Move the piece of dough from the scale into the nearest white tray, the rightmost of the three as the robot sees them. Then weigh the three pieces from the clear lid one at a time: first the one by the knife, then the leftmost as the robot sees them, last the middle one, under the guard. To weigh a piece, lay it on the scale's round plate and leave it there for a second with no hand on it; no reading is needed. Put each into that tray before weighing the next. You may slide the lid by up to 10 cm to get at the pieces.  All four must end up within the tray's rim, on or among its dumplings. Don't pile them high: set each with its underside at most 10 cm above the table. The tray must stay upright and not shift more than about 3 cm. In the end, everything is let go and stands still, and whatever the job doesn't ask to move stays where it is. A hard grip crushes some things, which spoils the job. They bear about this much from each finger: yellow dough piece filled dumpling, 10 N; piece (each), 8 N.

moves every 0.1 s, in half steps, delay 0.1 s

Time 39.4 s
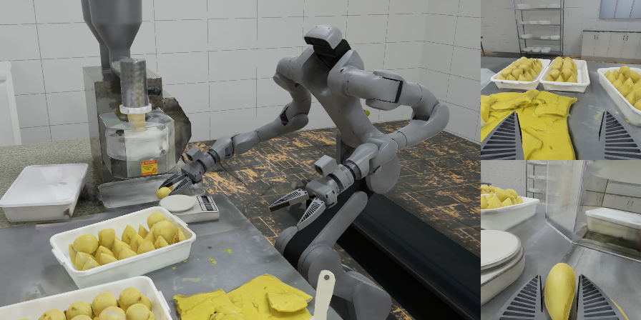C520 R425708723431535437430489571054e564647769 L532664578421535450446499584119e671611664 E500539

R504508498
R504508498
R504508498
R503504499
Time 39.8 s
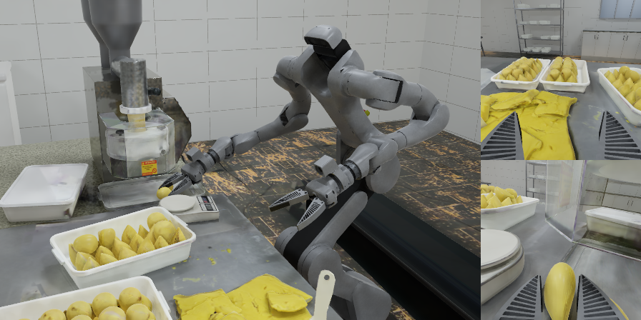C520 R425708723431536437430489571054e564647769 L532664578421535450446499584119e671611664 E500539

hold
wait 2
R503506499502502501500
R503508499502504501500
R503504499
